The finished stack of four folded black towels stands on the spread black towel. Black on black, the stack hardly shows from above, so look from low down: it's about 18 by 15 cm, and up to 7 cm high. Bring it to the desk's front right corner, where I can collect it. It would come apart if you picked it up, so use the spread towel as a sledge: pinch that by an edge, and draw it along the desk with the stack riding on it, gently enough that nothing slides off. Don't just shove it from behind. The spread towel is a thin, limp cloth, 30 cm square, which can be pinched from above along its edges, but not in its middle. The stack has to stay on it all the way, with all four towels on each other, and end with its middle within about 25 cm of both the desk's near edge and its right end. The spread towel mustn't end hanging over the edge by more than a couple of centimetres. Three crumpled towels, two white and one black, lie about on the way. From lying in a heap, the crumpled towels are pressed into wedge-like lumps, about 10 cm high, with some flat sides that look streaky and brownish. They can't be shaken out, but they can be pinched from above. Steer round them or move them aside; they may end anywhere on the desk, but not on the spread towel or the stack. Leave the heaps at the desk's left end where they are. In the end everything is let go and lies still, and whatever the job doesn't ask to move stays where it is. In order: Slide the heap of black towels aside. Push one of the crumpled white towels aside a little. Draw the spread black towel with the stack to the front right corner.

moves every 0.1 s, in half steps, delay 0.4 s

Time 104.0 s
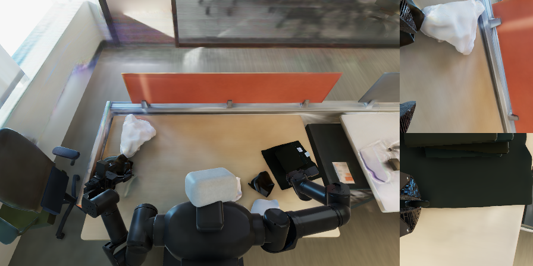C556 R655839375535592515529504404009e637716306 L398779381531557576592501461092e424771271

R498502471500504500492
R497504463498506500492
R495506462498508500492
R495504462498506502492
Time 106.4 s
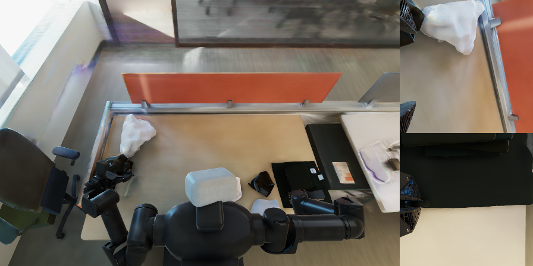C556 R654839342537593506507504400009e641710292 L398779381531557576592501461092e424771271

R496502469
R497504463498504500492
R496504460
R495502462
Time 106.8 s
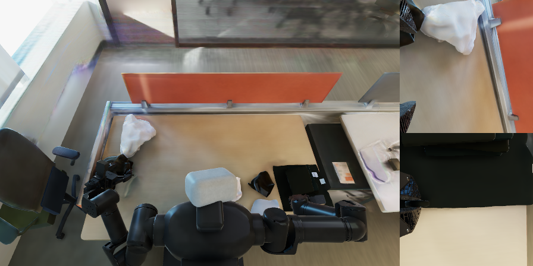C556 R653840336537593506505504400009e641708289 L398779381531557576592501461092e424771271

R495502462498502502492
R497502465
R496502469498502500492
R496502469
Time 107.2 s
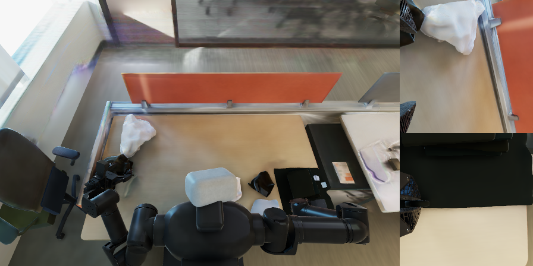C556 R653840330538592505503504400009e641707287 L398779381531557576592501461092e424771271

R495504466498502502492
R495504462
R497502463
R497502467498502500492
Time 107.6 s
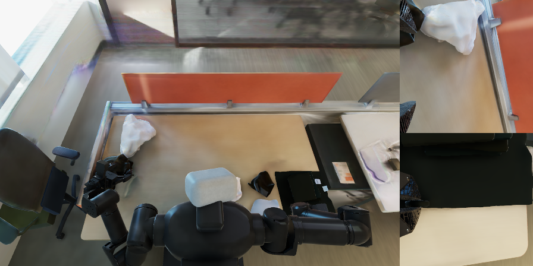C556 R653839325538592505502504400009e641706285 L398779381531557576592501461092e424771271

R496502469
R494502470
R495502473
R497502475
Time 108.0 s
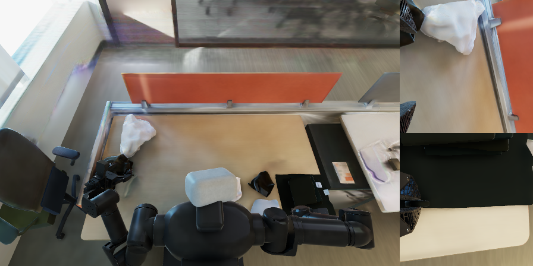C556 R652840319538593504501504400009e641705283 L398779381531557576592501461092e424771271

R498502481
R498502481498502502492
R498502481
R498502481
